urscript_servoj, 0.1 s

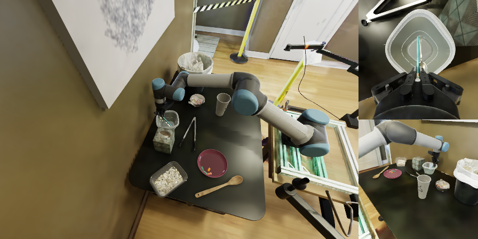R joints -184 -24 40 -105 -90 196, 873 79 91, 0 0 -100, 33 94 0, 7. Camera 515 747 985, 20 -59 -79, -95 -32 -1
servoj([-3.2035, -0.4209, 0.6897, -1.8408, -1.5733, 3.4201])
rq_move(234)

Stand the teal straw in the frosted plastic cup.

servoj([-3.1810, -0.5586, 0.8258, -1.9347, -1.6370, 3.4915])
rq_move(254)
